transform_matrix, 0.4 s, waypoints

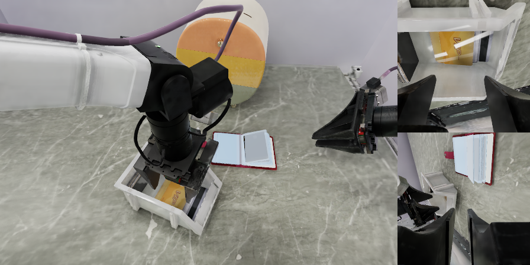R 319 -275 122, 44 72 -54, -9 -56 -82, 20. L 220 19 79, 10 -8 -99, -40 -92 3, 67. Camera -14 -20 501, 66 -1 -75, 1 -100 3
right matrix: 0.894 -0.088 0.439 0.319 -0.409 -0.561 0.720 -0.275 0.183 -0.823 -0.538 0.122; gripper: 0.020
left matrix: 0.911 -0.401 0.099 0.220 -0.395 -0.916 -0.078 0.019 0.122 0.032 -0.992 0.079; gripper: 0.067

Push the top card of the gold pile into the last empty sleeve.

right matrix: 0.896 -0.088 0.435 0.319 -0.405 -0.563 0.720 -0.276 0.182 -0.822 -0.540 0.123; gripper: 0.021
left matrix: 0.913 -0.396 0.097 0.221 -0.390 -0.918 -0.076 0.020 0.119 0.031 -0.992 0.064; gripper: 0.066
